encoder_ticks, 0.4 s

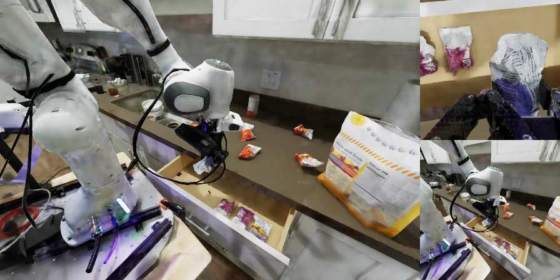R joints -12 -14 -17 -165 5 148 -38, 301 -144 62, -1 12 -99, -10 99 12, 47. Camera -8 -485 481, 56 60 -57, 73 -68 0
1910,1894,1852,174,2101,3728,1620,47

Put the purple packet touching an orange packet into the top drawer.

1998,2132,1825,216,2464,3874,1234,7
